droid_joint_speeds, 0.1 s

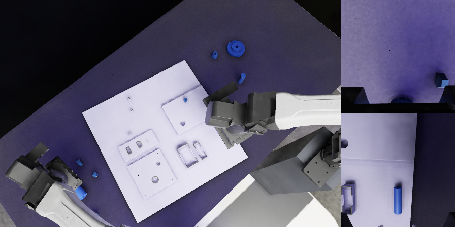R joints 38 99 70 -53 9 48, 240 -54 64, 20 -4 -98, -19 -98 0, 42. L joints 16 133 109 -49 4 13, 462 379 25, 31 1 -95, 4 -100 0, 29. Camera 236 198 880, 22 -20 -95, -68 -73 0

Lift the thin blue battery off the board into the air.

[-0.05, 0.15, -0.20, 0.34, -0.01, -0.04, 0.43, 0.00, 0.00, 0.00, 0.00, 0.00, 0.00, 1.00]
